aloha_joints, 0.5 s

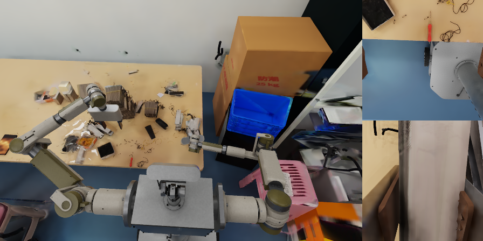R joints -30 80 -84 -140 -73 -112, 530 -60 36, 37 9 -92, 22 -97 0, 28. L joints -24 35 -107 -110 104 -57, 420 381 388, 0 -1 -100, 4 -100 1, 84. Camera -155 -31 1320, 56 3 -83, 5 -100 0
[-0.422, 0.614, -1.870, -1.918, 1.815, -1.002, 1.00, -0.519, 1.391, -1.474, -2.437, -1.271, -1.958, 0.34]

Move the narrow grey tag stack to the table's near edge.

[-0.421, 0.617, -1.873, -1.918, 1.813, -1.006, 1.00, -0.528, 1.395, -1.495, -2.443, -1.270, -1.995, 0.26]
